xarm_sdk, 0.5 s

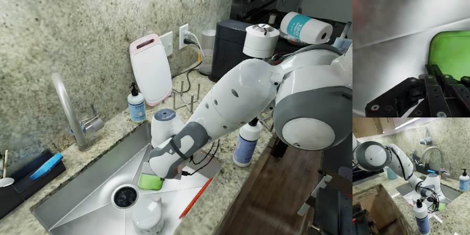R 676 -32 17, 5 2 -100, 93 37 5, 6. Camera 369 401 795, 37 -66 -65, -87 -49 0
arm.set_servo_cartesian([676.0, -31.6, 16.9, 176.9, 0.1, 111.5])
arm.set_gripper_position(59)

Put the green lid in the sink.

arm.set_servo_cartesian([676.9, -32.4, 19.4, 177.1, -0.1, 112.2])
arm.set_gripper_position(0)
